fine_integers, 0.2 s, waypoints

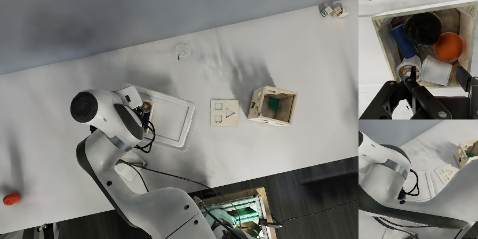R 639 257 193, 10 -9 -99, 53 85 -2, 64. Camera 519 84 963, 4 0 -100, -21 -98 -1
63872,25673,19294,8241,29074,-867,6422

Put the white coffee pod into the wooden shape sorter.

64527,25455,18108,8719,28753,-602,6471
